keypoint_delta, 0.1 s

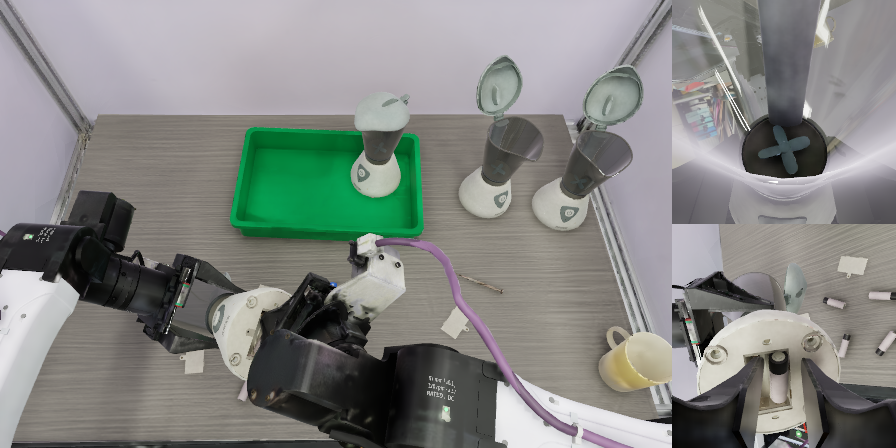R -58 528 177, -35 54 76, 78 62 -8, 29. L -134 593 206, 76 66 -1, 30 -33 89, 61. Camera 850, 0 86 50, 100 -1 0

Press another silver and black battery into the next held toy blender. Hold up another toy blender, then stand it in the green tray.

R515486490495507492503511491 L499502501486517464510489535
